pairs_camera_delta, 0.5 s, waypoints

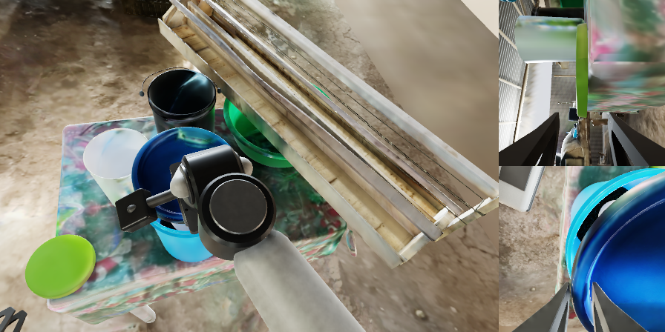R -76 75 481, -15 47 87, -38 -84 39, 19. L -469 299 594, 48 -70 53, -10 56 83, 42. Base. Camera 711, 11 -55 -83

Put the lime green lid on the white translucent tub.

R: position x=+0 y=+25 z=+15 rotation rx=+0.9 ry=-1.3 rz=+1.2 grip=-16 | L: position x=+16 y=-25 z=+22 rotation rx=+0.4 ry=-0.1 rz=-0.4 grip=-10 | base forward=+0 left=+0 turn_left=+0.0
